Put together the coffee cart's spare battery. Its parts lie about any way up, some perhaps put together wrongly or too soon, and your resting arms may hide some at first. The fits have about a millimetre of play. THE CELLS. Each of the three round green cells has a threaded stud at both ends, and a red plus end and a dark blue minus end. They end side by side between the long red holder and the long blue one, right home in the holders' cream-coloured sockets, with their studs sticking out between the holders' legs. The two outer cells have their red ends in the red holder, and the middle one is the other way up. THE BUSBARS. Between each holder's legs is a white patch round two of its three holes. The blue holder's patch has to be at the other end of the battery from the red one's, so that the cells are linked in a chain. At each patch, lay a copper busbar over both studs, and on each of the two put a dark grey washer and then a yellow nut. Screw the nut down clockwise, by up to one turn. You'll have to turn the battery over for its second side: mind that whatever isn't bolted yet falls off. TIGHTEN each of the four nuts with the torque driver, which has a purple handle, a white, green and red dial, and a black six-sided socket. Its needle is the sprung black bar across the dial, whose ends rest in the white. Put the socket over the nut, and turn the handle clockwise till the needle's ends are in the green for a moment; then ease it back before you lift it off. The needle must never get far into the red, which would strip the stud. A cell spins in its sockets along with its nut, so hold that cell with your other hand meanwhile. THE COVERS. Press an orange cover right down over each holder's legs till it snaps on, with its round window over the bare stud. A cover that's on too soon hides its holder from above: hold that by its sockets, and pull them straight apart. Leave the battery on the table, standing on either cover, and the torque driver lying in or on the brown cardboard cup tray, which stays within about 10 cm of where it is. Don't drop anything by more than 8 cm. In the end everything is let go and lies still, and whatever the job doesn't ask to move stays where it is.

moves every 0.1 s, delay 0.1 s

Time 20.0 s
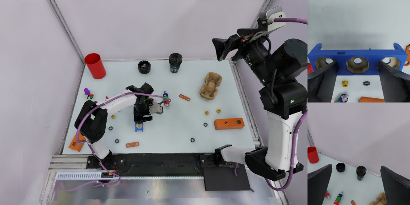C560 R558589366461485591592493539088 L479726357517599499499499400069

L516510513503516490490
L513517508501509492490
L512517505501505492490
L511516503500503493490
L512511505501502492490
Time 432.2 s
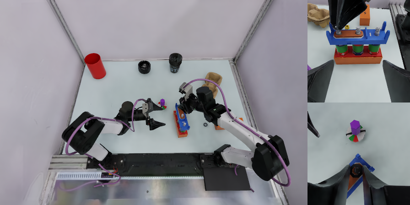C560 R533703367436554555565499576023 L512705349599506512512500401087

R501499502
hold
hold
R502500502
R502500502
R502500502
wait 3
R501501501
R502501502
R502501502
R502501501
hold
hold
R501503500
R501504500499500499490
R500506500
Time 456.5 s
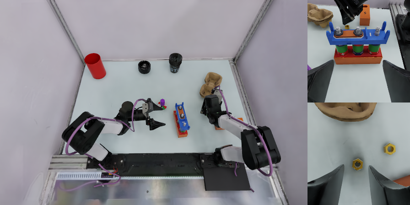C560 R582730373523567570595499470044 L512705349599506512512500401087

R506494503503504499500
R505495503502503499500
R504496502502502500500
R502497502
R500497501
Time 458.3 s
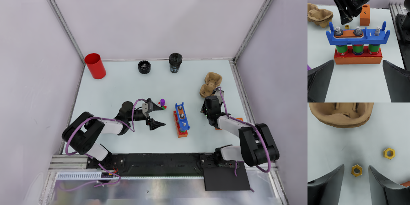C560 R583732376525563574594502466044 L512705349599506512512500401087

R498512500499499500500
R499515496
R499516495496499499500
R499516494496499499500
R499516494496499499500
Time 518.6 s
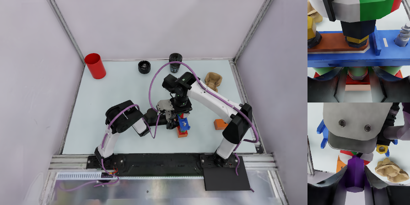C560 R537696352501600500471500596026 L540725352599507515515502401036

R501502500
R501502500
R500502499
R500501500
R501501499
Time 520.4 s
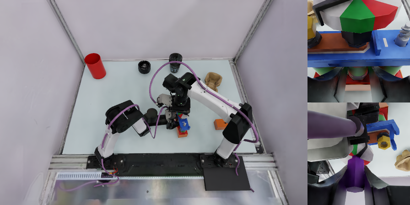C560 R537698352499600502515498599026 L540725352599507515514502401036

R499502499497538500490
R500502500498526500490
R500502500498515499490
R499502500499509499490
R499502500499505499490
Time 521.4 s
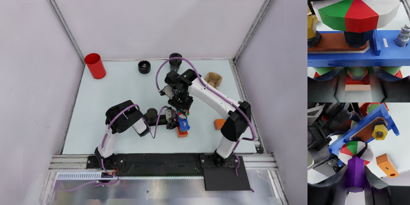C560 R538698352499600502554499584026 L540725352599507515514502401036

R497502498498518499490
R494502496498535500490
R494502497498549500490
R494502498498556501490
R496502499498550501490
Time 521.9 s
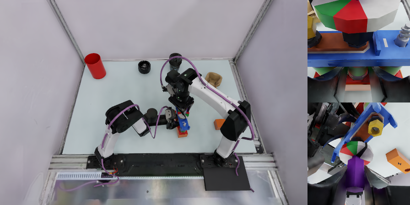C560 R537698352500600502576499565026 L540725352599507515514502401036

R497502500498542501490
R499502500498529501490
R500502500498519500490
R501502499499511500490
R501502499499507500490
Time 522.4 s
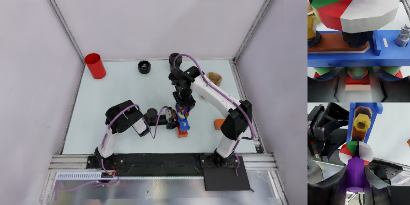C560 R537698352500600500595500530026 L540725352599507515514502401036

R501502499499505500490
R501502499499503499490
R501502499
R501502499
R501502499
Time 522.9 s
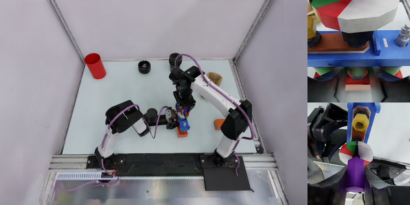C560 R537698352500600500596500526026 L540725352599507515514502401036

hold
R499502500500516500490
R497502500499532500490
R499502499499531500490
R501502499499523500490
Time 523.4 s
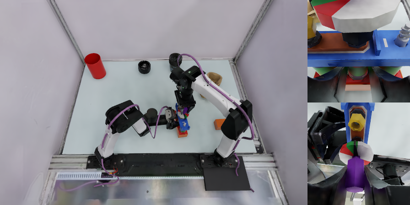C560 R537698352500600500599500511026 L540725352599507515514502401036

R501502499500512500490
R501502499500506500490
R501502499
R501502499
R501502499
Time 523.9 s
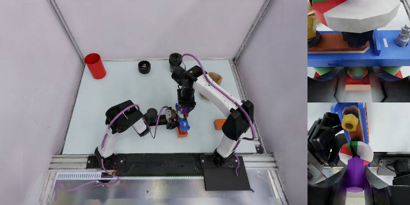C560 R537698352499600499600501496026 L540725352599507515514502401036

R501502499
R501502499
R501502499
R502502499500497499490
R503502499500493499490
R505502499500480499490
R506502499500467499490
R506502500501455498490
R505502502502447498490
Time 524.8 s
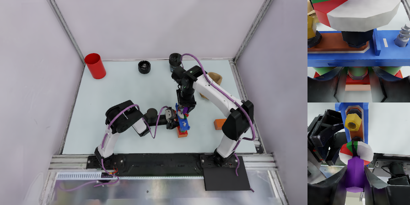C560 R538698352498600499600502509026 L540725352599507515514502401036

R504502503502446497490
R503502503502448496490
R502502502502459496490
R500502502501469496490
R500502501501479496490
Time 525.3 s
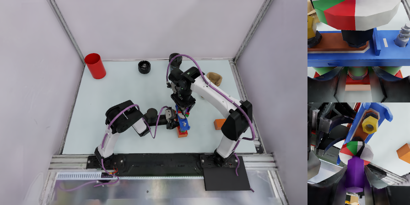C560 R538698352497600500583502556026 L540725352599507515514502401036

R500502501500486497490
R503498498499490496490
R506494495497492495490
R506486494497493495490
R506479494497493495490
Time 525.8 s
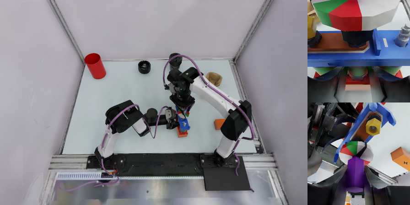C560 R538698352498600500577502564026 L540725352599507515514502401036

R504473497500493497490
R501467500503493499490
R502469499504494501490
R502477499504494501490
R503487496502494499490
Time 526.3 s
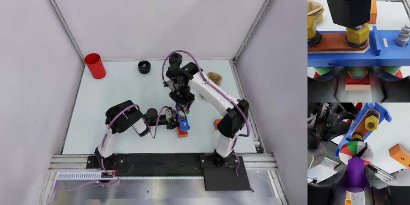C560 R537693353499600499577501564026 L540725352599507515514502401036

R502489497501494499490
R501489498502494500490
R501489499502494500490
R500490499502494501490
R500493499502495501490
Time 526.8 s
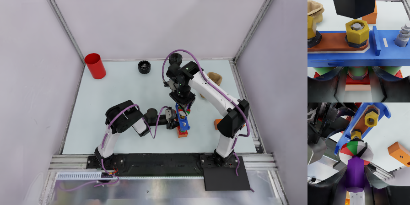C560 R538691353500600499575501566026 L540725352599507515514502401036

R500495498501497500490
R501497498
R501497499
R501498499
R501498498
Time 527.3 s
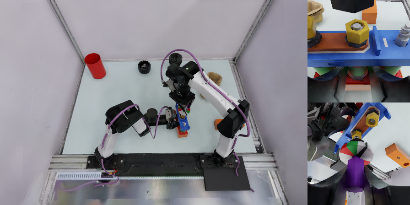C560 R537690353500600500573500569026 L540725352599507515514502401036

R501498499
R501498498
R501498498
R502499498
R502499498
R502499498
R502499498
R502499498
R502499498
R501499498
R501499498
R501500498
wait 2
R502501506500483500490 L500500500500500500514
R502501514500466500490 L500500500500500500511
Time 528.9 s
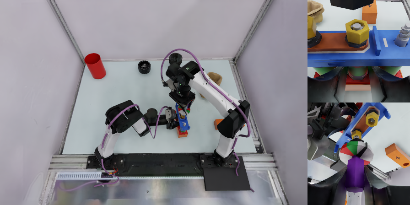C560 R537689353500600501572500569026 L540725352599507515515502401036

R500501520501448501490 L499500498500501500510
R497501525502437501490 L502491499502502497500
R495505526501435501490 L492490498502502498500
R493508527500436500490 L482489496502502499500
R491510525500443500490 L473489493501504500500
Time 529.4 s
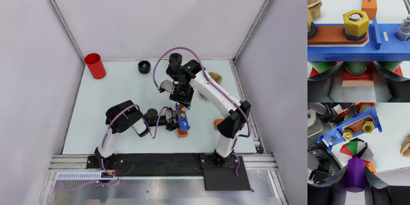C560 R538687358497600504525497597026 L538727351598510514514500401046

R490511524499449500490 L468489493500505501500
R490511520499463501490 L475490510501503500500
R491511517498473501490 L483489525502502499500
R492510513498484501490 L495478541506500494500
R493510511498490501490 L502471548509499491500
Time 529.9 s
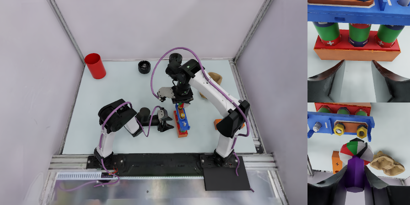C560 R538687362496600504477496597026 L526732353597519513515494401046

R493510509498495501490 L507471536510500491500
R493511508497497501490 L508476520509502493500
R493511508497498501490 L507479508508503494500
R494510508498498501490 L508477507509503493500
R495506506 L508476508509503493500
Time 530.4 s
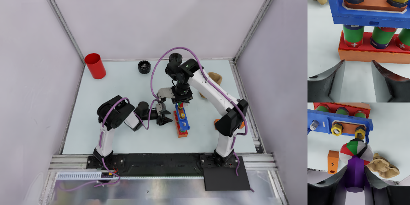C560 R537689364497600501471498596026 L525730361597517516517494402046

R496501504 L508476508509502493500
R496499503 L507477508509502493500
R497499503 L505481507507501494500
R497499503 L503486505505501496500
R497499503 L501491503503500498500
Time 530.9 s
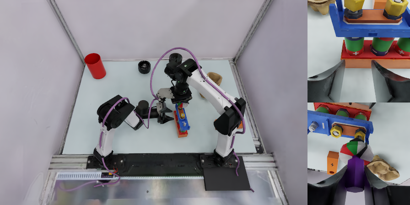C560 R536690364497600499470500595026 L527726363598511514515499401046

R497499504 L500496501
R498499503 L500498500
R498499503
R499499502
hold
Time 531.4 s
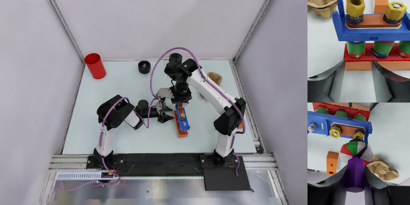C560 R536690364496600500470499595026 L527725363598510514514501401046

hold
hold
hold
hold
hold
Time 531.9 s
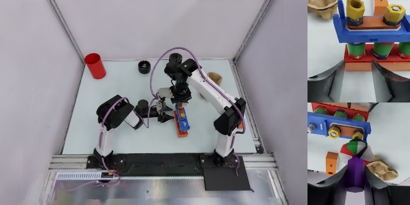C560 R536690365496600501470498595026 L527724363599509514514502401046

L499503500
L499503500
L504504502
L509505505499498500500
L514504505
L518505506
L519509502
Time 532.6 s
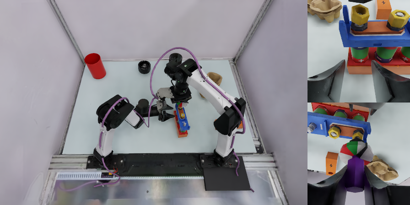C560 R536690365496600501470498595026 L529722365598508516516504401046

L518513499497501501500
L514514499496500501500
L513514499496501501500
L513512498497501501500
L514511497497501500500
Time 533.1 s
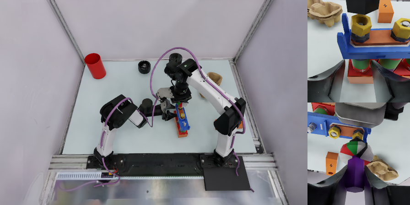C560 R536690365496600501470498595026 L534722366598507516516505401046

L513511497497501500500
L509511497496501501500
L506510498496501501500
L505508498496501500500
L504509498496501501500
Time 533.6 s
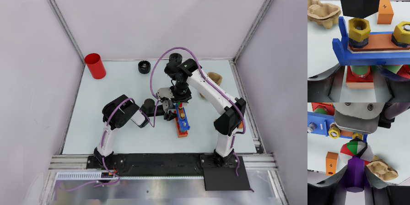C560 R536690365496600501470498595026 L536723366599507516515505401046

L504509497496501501500
L504510497496501501500
L503509497497500501500
L503508497
L502503498
hold
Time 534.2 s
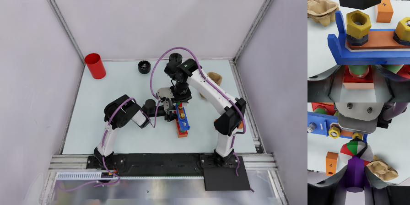C560 R536690365496600501470498595026 L537725366599508515515502401046

hold
hold
hold
L500499500500500499473
L500499500500500499474
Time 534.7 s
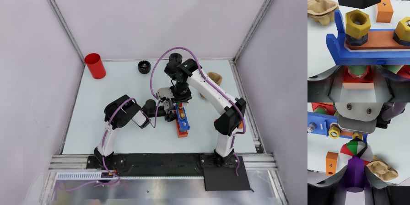C560 R536690365496600501470498595026 L537726366599508515515502401043

L500499500500500499481
L500499500501500500485
L500499500501500500485
L500499500501500500485
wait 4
R499503500499502499490 L500500500
R498505500499504497490 L500501500
R497507500499506496490
R496510500499507495490
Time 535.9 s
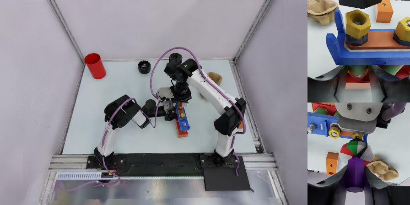C560 R536690365496600501472498596026 L537726366599508515515501401036

R495509501499505495490
R495509501499503496490
R494509501499501496490
R494509501498501497490
R494508501498500497490
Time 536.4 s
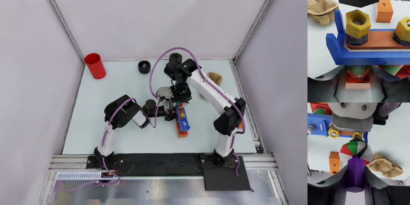C560 R537690365498600502477497597026 L537726366599508515515502401036

R494509501498500498490
R494507501
R496502501
R498499501
R499497502
